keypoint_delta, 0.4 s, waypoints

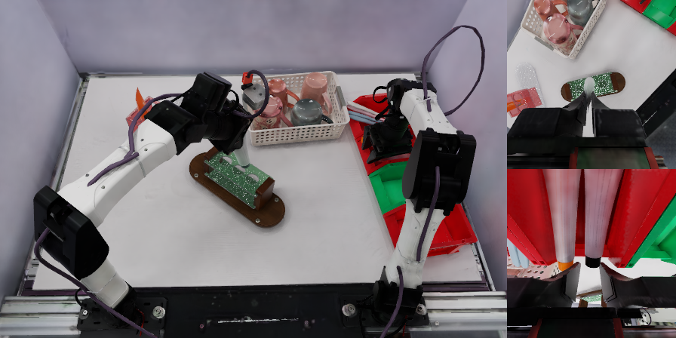R 324 884 584, 4 100 4, 17 3 -99, 38. L -35 721 509, 53 72 46, 64 2 -77, 10. Camera 946, 0 86 52, 100 0 0

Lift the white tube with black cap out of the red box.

R500499503501500498500500506 L499519499479517493492518477
